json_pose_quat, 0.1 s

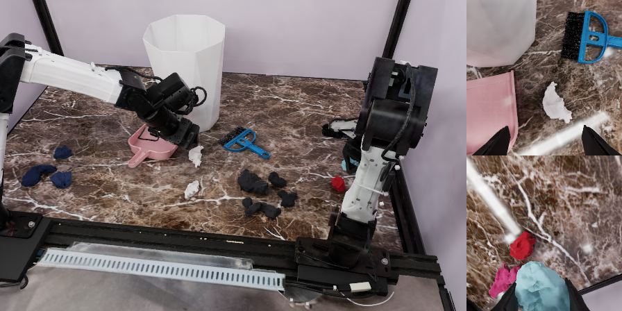R 242 -443 70, 3 12 -99, 84 -55 -4, 44. L 278 5 82, 47 -24 -85, -41 -91 3, 71. Camera -486 -221 767, 72 9 -69, 12 -99 0
{"right": {"position": [0.242, -0.443, 0.070], "rotation": [0.046, -0.879, -0.473, -0.040], "gripper": 0.044}, "left": {"position": [0.278, 0.005, 0.082], "rotation": [0.071, 0.940, -0.200, 0.266], "gripper": 0.071}}

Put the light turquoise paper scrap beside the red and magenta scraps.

{"right": {"position": [0.264, -0.457, 0.056], "rotation": [0.043, -0.865, -0.494, -0.070], "gripper": 0.037}, "left": {"position": [0.279, -0.005, 0.081], "rotation": [0.047, 0.946, -0.180, 0.267]}}
